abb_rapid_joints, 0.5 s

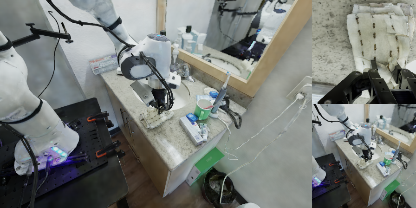R joints 1 8 -11 -148 3 159 -15, 447 -77 44, 3 0 -100, -3 100 0, 28. Camera 207 -445 518, 37 61 -70, 86 -51 1
MoveAbsJ [1.5,8.1,-10.9,-148.0,3.4,158.5,-15.1], vmax, fine, tool0;
g_MoveTo 27.8;

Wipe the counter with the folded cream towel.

MoveAbsJ [-1.9,9.6,-19.6,-148.1,6.3,157.8,8.9], vmax, fine, tool0;
g_MoveTo 26.1;
